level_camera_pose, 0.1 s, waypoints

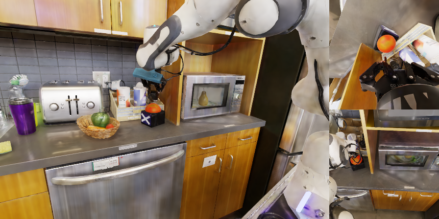R -53 172 894, 0 89 47, -94 -17 31, 44. Camera 349, 1 28 96, 100 -5 0
R487543474500589547406483531044

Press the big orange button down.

R487544473498588547407481532004
